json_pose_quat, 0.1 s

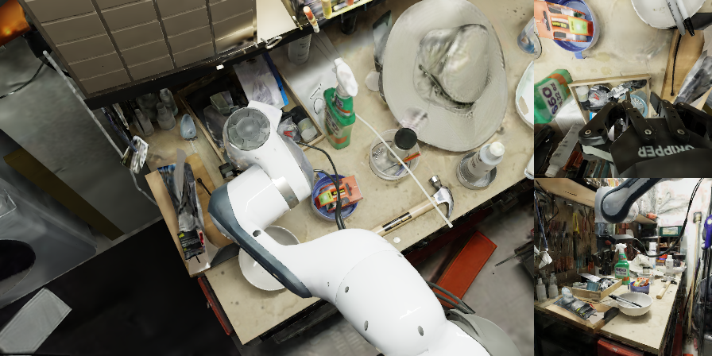R 675 -5 138, 13 -8 -99, 8 99 -7, 42. Camera 328 157 1273, 26 -15 -95, -49 -87 0
{"arm": {"position": [0.675, -0.005, 0.138], "rotation": [0.068, 0.036, 0.996, -0.037], "gripper": 0.042}}

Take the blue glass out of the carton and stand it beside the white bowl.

{"arm": {"position": [0.713, 0.009, 0.131], "rotation": [0.076, 0.042, 0.996, -0.022]}}
